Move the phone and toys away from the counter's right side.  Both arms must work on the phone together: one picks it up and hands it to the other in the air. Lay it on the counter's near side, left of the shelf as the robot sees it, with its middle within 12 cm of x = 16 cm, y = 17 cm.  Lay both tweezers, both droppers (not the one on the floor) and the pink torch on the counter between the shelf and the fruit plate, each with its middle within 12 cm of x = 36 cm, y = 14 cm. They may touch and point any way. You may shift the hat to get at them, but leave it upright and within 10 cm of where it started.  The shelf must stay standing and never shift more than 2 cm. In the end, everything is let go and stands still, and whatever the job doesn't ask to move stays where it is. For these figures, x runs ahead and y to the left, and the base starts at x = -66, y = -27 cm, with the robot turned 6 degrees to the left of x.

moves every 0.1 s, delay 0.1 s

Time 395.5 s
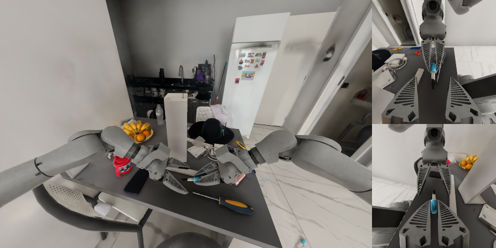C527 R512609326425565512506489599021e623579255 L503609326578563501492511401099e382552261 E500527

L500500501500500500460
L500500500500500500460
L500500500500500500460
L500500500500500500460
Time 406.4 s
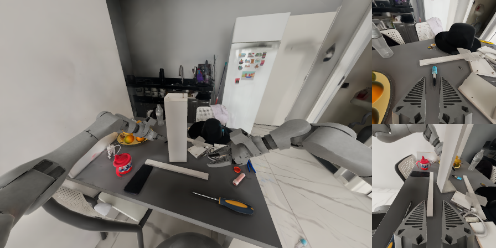C527 R538602358431563535538491592052e625576258 L461617417548566557576500435045e395558290 E500527

R603515600496536501500e494500522
R611519588495536500500e494499524
R611522570494534500500e494498523
R605524552494530500500e495497521
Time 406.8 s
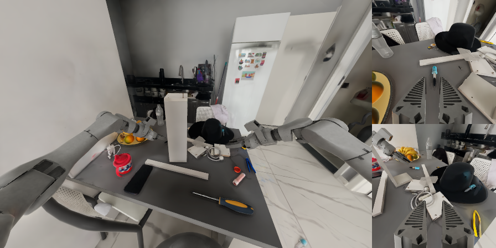C527 R575609391451565558574496567052e623576265 L461617417548566557576500435045e395558290 E500527

R589523534494525500500e495497518
R568520520495519499500e496497515
R541513510496512499500e498498509
R517507503498505500500e499499505
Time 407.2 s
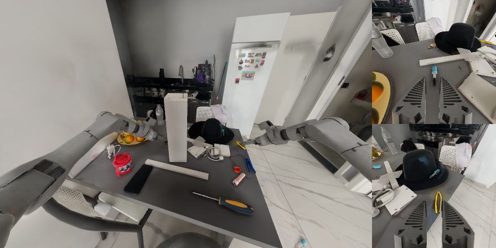C527 R608617404471570566591499541052e621575271 L461617417548566557576500435045e395558290 E500527

R503502500
R499502498
R499502498
R499503498
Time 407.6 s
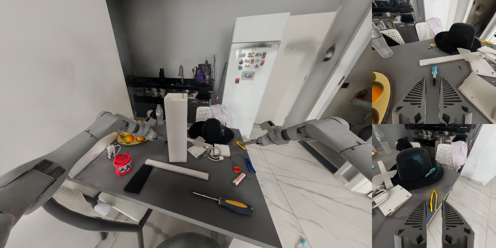C527 R610618405473570566592499538052e621574272 L461617417548566557576500435045e395558290 E500527

R499503498
R499502499
R499502499
hold
hold
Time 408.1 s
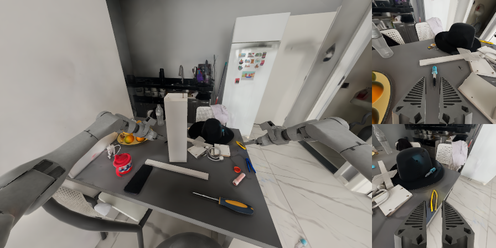C527 R610618405473570566592500538052e621575272 L461617417548566557576500435045e395558290 E500527

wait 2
R498510505e496504503
R494530515e488512509
R491533519e486513510
R494513514e492507506
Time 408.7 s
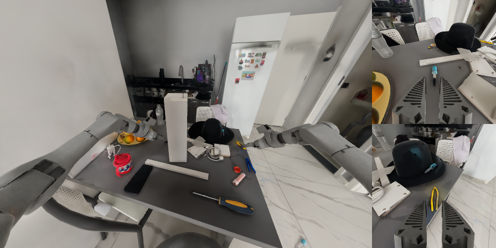C527 R608629407472571565592501538052e619577273 L461617417548566557576500435045e395558290 E500527

R499499508
R501499503
R501500503
R501500503
R501499502
R501501502
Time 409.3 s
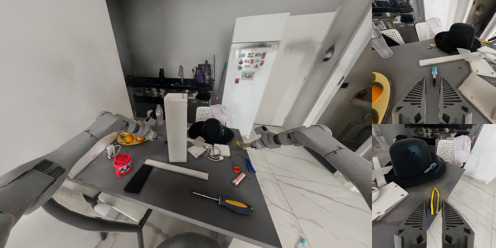C527 R607628409472570565592501538052e617578275 L461617417548566557576500435045e395558290 E500527

R501501502
R501500502
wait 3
R501500501501500500460
R500500501501500500460
R500501500500500500468
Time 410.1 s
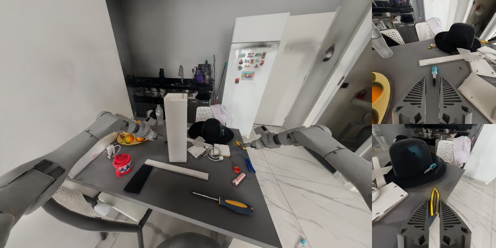C527 R607628410472570566592500539022e617578275 L461617417548566557576500435045e395558290 E500527

R501501499499500500479
R501501499500500500479
R500501499500500500479
R500495499
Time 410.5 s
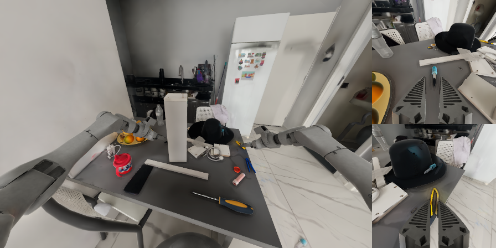C527 R607628410472570566592500539022e617578275 L461617417548566557576500435045e395558290 E500527

R500489499
R500485500
R499480502
R498478502
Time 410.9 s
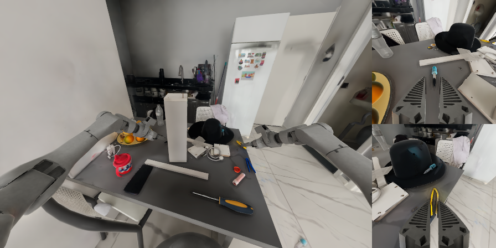C527 R608625409473571565592500538022e618577275 L461617417548566557576500435045e395558290 E500527

R498478502
R498481502
R498487502
R498492502
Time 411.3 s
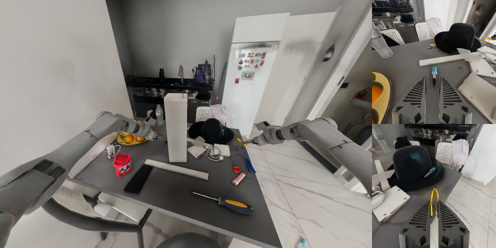C527 R608620409473571566592499538022e619575276 L461617417548566557576500435045e395558290 E500527

R497494502
R497494501
R498495501
R498496501
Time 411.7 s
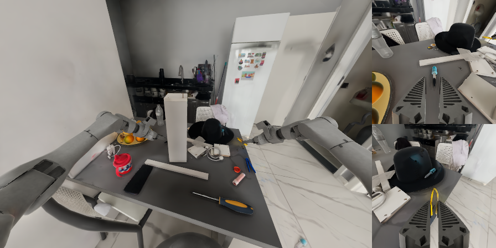C527 R608619409473570566592500538022e619575276 L461617417548566557576500435045e395558290 E500527

R499497501
R499498501
R499498501
hold
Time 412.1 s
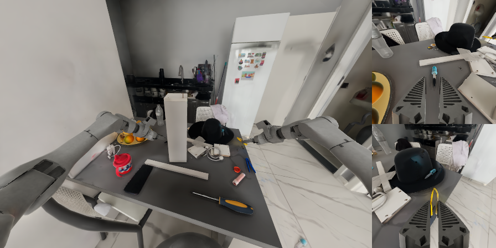C527 R608619409473570566592500538022e619575276 L461617417548566557576500435045e395558290 E500527

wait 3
R495499499500499500490e500501500
R480497495501495500490e500502497
R459495489502489500490e501504493
R439496480502484499490e502506489
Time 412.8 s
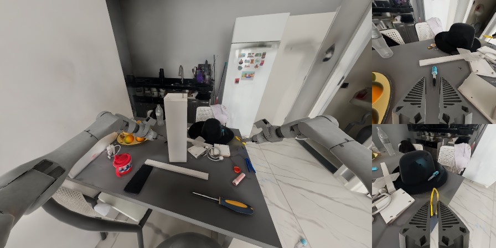C527 R599616408467569565589499545022e619575275 L461617417548566557576500435045e395558290 E500527

R425493470503480499490e502506487
R413492458503476499490e503507483
R407495445503474499490e503508482
R406496433503473499490e503508480
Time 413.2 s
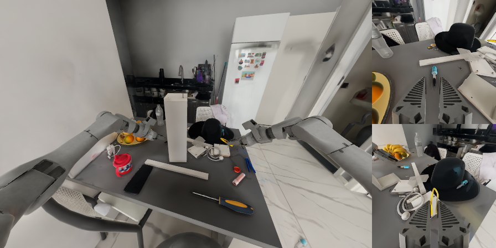C527 R570612395451566557574497568022e620577271 L461617417548566557576500435045e395558290 E500527

R408499421502472499490e503507479
R416500415501472499490e503506481
R427501414501474499490e503505482
R440501417501477499490e503504483
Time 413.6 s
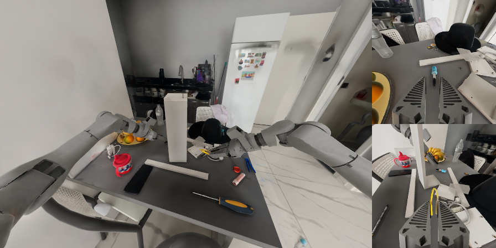C527 R534609364433565536542494590022e621579264 L461617417548566557576500435045e395558290 E500527

R453502427501481499490e502503485
R467502442501485499490e501502489
R482502465500491499490e501501494
R493503486500496500490e500500498
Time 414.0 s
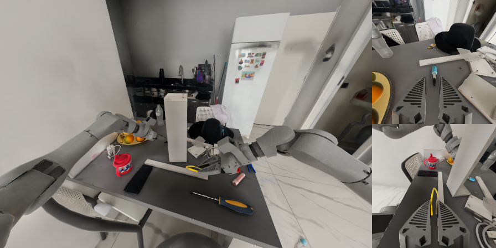C527 R517608337427565520519492598022e622580259 L461617417548566557576500435045e395558290 E500527

R499503497
R500503499
R501503501
R501502501
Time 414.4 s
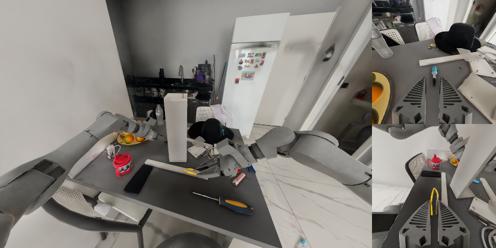C527 R515608335426565518517492598022e622580258 L461617417548566557576500435045e395558290 E500527

R501502501
R501502500
hold
hold
hold
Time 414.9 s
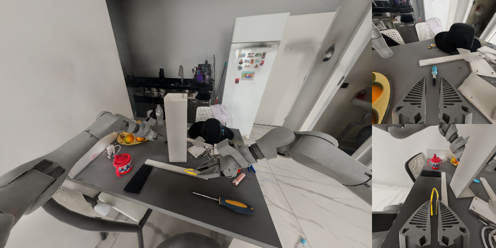C527 R515609335426565518517492598022e622581258 L461617417548566557576500435045e395557289 E500527

L498500496500501499500e497500496
L492497483501505498500e489498484
L486494464501510496500e479495470
L481494444501515497500e473488459
L481494426500520500500e473479453
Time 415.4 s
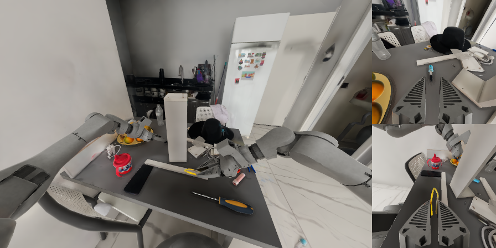C527 R515609335426565518517492598022e622580258 L458613407557563553569498428045e390555282 E500527

L484495410498525504500e476471453
L489497402497527507500e482465458
L492500405495526508500e488463466
L495505418494523507500e494468478
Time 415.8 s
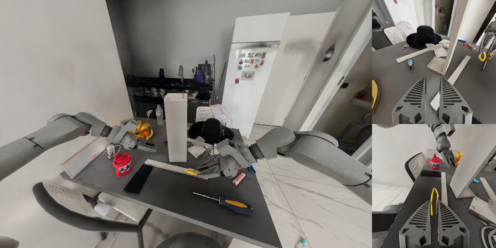C527 R516609335426565518517492598022e622580258 L453607368569567525536499407045e381544264 E500527

L496505447496515505500e498479488
L498505477498506503500e499491495
L500504493
L501502498
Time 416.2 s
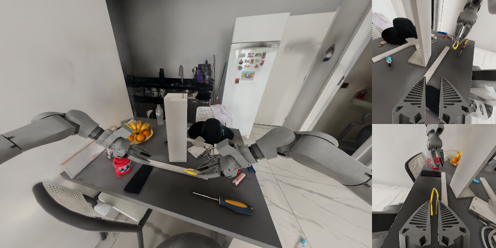C527 R516609335426565518517492598022e622580258 L452608355569571514523497403045e380537260 E500527

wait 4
L506500499500501500500e500502502
L521499498501504499500e501504507
L541496496503509497500e502506514
L557489495505512496500e503507520
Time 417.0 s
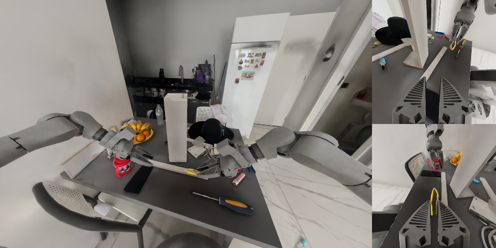C527 R516609335426565518517492598022e622580258 L458610352570571510519495402045e380538262 E500527

L570481491508515496500e505505524
L575477485508518496500e506502528
L572476479508518496500e508499530
L562473480509516497500e508495526
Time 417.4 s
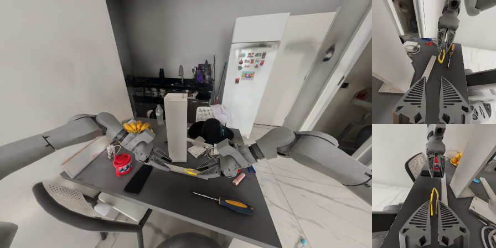C527 R516609335426565518517492598022e622580258 L485607344574567498497500400045e382540271 E500527

L548479480507514498500e507494521
L529485488505509499500e505495515
L513489498504504499500e502497506
L504495502
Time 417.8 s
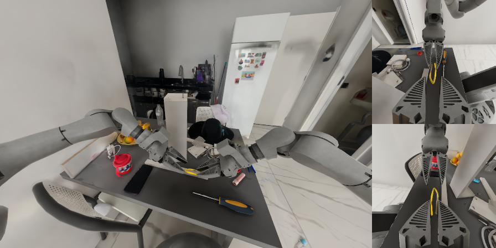C527 R516609335426565518517492598022e622580258 L500602337574566491482507402045e385539278 E500527

L502498502
L502498502
L501498502
L501499502
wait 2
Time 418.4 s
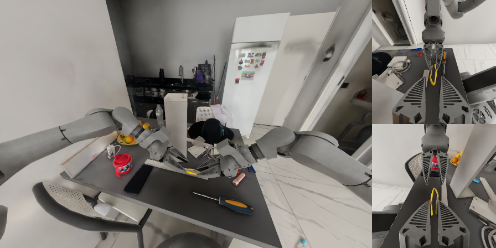C527 R516609335426565518517492598022e622580258 L501601337575566491481508402045e385539278 E500527

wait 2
L507508500e502505504
L520523499500499500500e506514511
L523527497e507517512
L513516495e505510507
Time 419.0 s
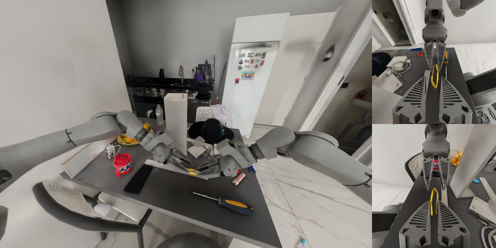C527 R516609335426565518517492598022e622580258 L506605338575566492482509402045e386541280 E500527

L503506498
L499503500
L499503500
L499503500
L499503500
L499502500
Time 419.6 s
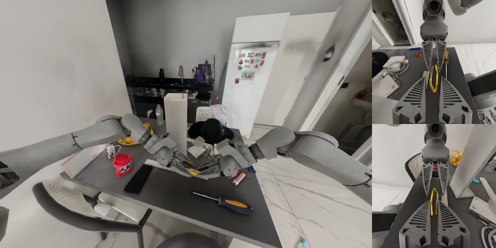C527 R516609335426565518517492598022e622580258 L508608337575566492482509402045e387543282 E500527

hold
L499501500500500501460
L499501500500500501460
L500500499500500500475
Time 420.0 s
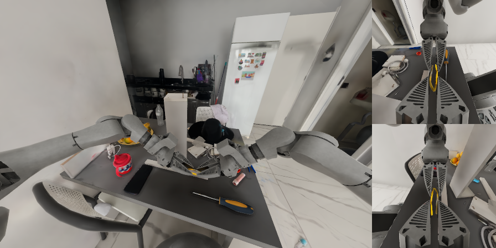C527 R516609335426565518517492598022e622580258 L508609337575566492482508402023e387543282 E500527

L500499500500500500477
L500499500500500500477
L500500500500500500477
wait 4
R500500500500500500540
R500499500500500500540
R504495499500500500540
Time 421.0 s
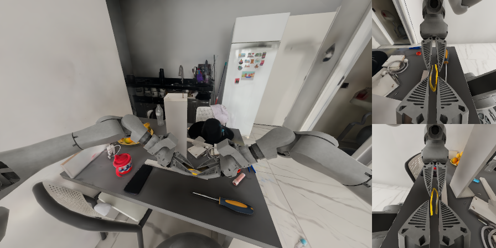C527 R516609335426565518517492598041e622580258 L508609337575566492482508402023e387543282 E500527

R508491498500500500515
R509491495499500500506
R508491495
R508491495
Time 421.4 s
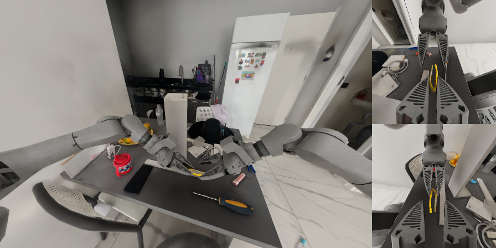C527 R519604335426565519517491598067e623579257 L508608337575566492482508402023e387543282 E500527

R509491495
R508493495
R504498496
R501501497
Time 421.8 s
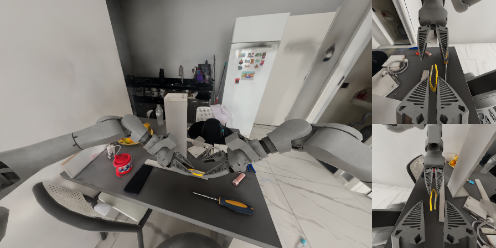C527 R522601334426565519517491598067e624577256 L508609337575566492482508402023e387543282 E500527

R501502498
R501501499
R500501499
hold
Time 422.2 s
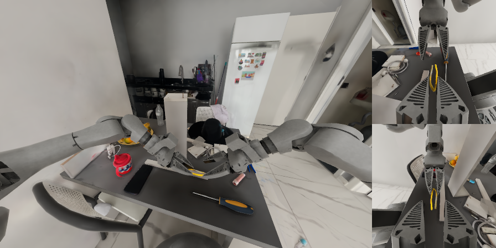C527 R522601334426565518517492598067e624577256 L508609337575566492482508402023e386543281 E500527

hold
L496500503500499501490e499500499
L485503511499495503490e497501494
L468506520498489506490e495501488
L452511524496484509490e492501481
L439514524495481510490e491501477
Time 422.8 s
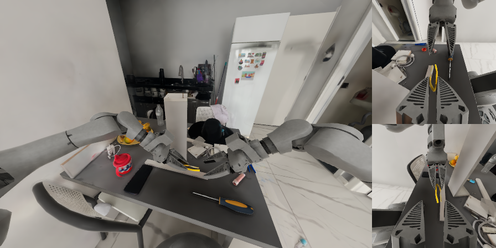C527 R522601334426565518517492598067e624577256 L499608344571570500492508401023e385543278 E500527

L430513522494479511490e491500475
L424513517493477511490e492498474
L425508511493477510490e492496474
L430507504493478509490e494494477
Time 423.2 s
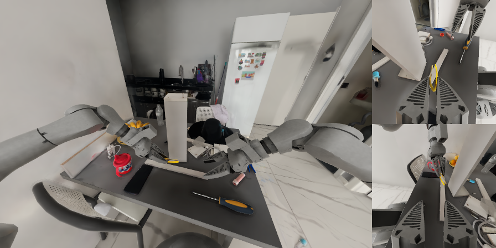C527 R522601334426565518517492598067e624577256 L471609355558580516522504403023e382542269 E500527

L441504500494481507490e496494481
L455503497495486505490e497495486
L473503495496491503490e498497492
L489504496497496502490e500499497
